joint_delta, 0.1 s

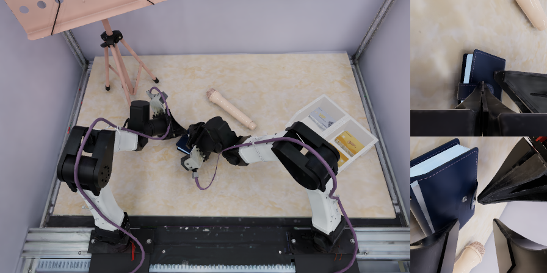R joints 48 117 61 22 -10 -100, 364 87 49, 41 72 -56, 26 49 83, 43. L joints -10 103 44 21 36 -25, 376 128 46, 52 -68 -51, -27 -70 66, 0. Camera -158 15 962, 48 3 -87, 1 -100 -3

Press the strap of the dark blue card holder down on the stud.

R500502502486500500501 L489517477531494481500
